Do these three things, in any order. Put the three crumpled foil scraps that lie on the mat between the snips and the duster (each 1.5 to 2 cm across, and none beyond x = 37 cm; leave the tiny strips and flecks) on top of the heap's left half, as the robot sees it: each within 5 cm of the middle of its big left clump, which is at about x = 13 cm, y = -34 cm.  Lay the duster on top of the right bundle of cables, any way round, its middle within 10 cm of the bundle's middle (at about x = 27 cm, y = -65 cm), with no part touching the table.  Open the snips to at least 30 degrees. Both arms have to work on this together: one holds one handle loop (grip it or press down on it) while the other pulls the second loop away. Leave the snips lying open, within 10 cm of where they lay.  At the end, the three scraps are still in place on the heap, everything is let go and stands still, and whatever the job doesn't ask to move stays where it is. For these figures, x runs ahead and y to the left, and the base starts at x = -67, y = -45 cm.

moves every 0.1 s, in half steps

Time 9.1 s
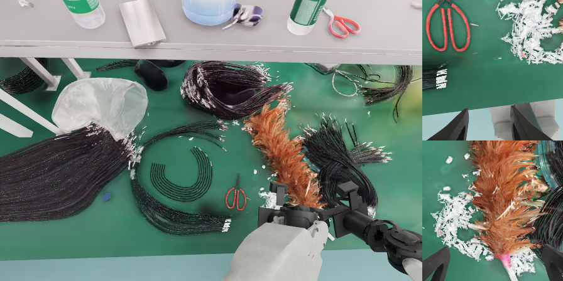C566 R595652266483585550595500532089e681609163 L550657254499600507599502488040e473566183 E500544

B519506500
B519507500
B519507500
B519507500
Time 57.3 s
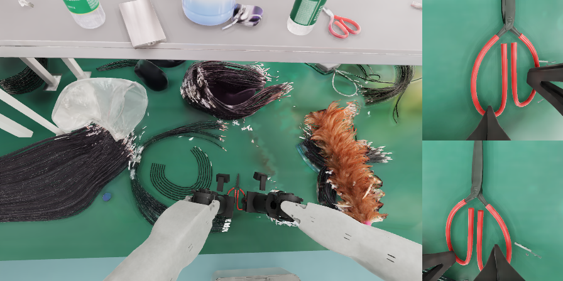C566 R540688271460590517591542496000e648605206 L527689267544589507589458481000e454576189 E500544

R500500496 L502506496
L502506496
L502506496
L502506496
R500500500 L502506496
R500504500 L502506496
L502506496
L502506496
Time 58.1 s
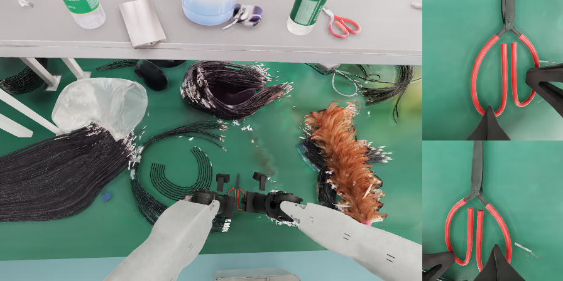C566 R540689271460590517591542496000e648605206 L527689267544589507589458481000e454576189 E500544

L502506496
L502506496
L502506496
L502506496
L502506496
L502506496
R508498494 L502506496
R517496491 L502506496
R522498495 L502506496
R528504504 L502506496
R527506511 L502506496
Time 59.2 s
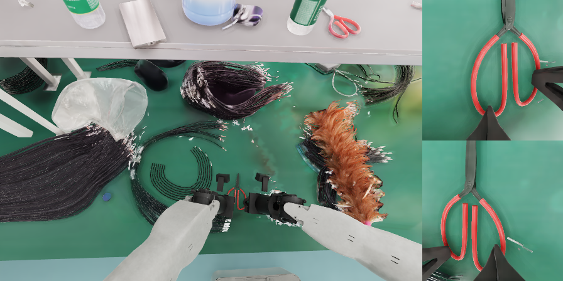C566 R542689271459589517590542497000e650605205 L527689267544589507589458481000e454576189 E500544

R523506515 L502506496
R523504517 L502506496
R531504520 L502506496
R537502526 L502506496
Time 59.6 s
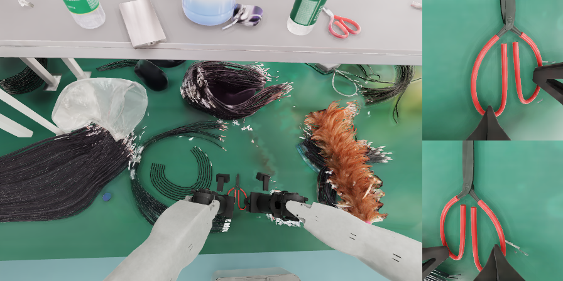C566 R542689271456589516590544498000e651605206 L527689267544589507589458481000e454576189 E500544

R541506528 L502506496
R538510530 L502506496
R536508530 L502506496
R536510530502504494500 L502506496
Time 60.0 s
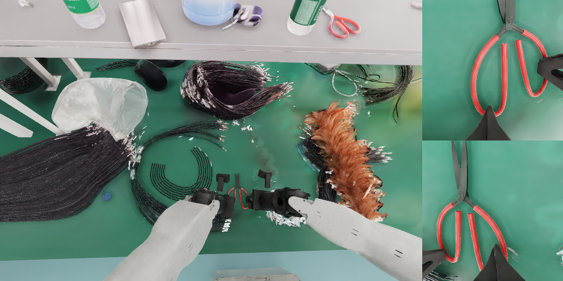C566 R544689273455588514589545499000e652604206 L527689267544589507589458481000e454576189 E500544

R538508532502504494500 L502506496
R538506532502504494500 L502506496
R538510534502506492500 L502506496
R532512530502506492500 L502506496
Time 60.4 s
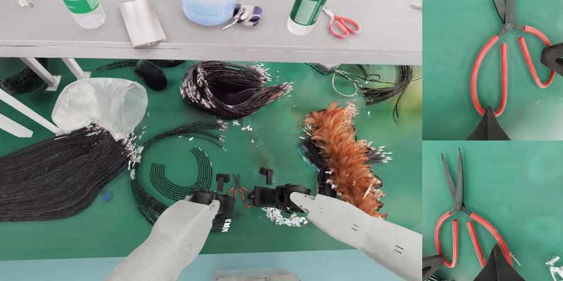C566 R546689276455588514589545499000e652603207 L527689267544589507589458481000e454576189 E500544

R529512522502504492500 L502506496
R527510519504504494500 L502506496
R525510515502504494500 L502506496
R525508513502504494500 L502506496
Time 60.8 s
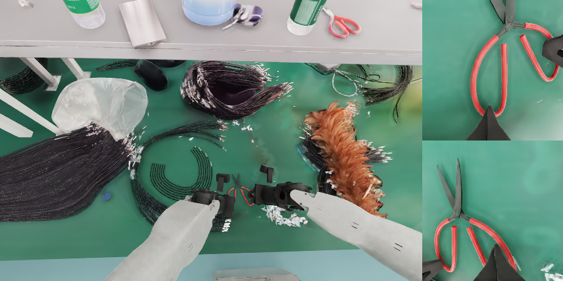C566 R546689277455588514589545499000e651603208 L527689267544589507589458481000e454576189 E500544

R500500500500500500500 L502506496
L500506496
L502506496
R506500504 L502506496
R508500504 L502506496
R506500504 L502506496
R506500504 L502506496
R504500502 L502506496
R504500502 L500506494
R504500504 L502506496
R504500504 L502506496
R504500502 L502506496
R486488497500498502500 L502490498
R468478490498494506500 L500474500
R479460485498496506500 L488456495
